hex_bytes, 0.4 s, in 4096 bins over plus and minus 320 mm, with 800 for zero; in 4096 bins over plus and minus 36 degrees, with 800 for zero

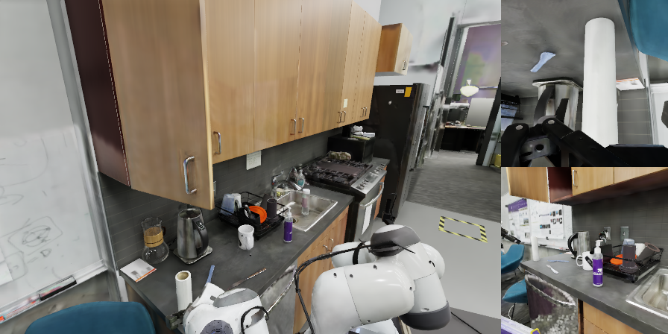R -195 663 601, -37 58 73, -89 0 -45, 88. Camera 951, 0 30 95, 100 0 0

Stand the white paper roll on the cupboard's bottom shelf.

8137F594F7F1673801000
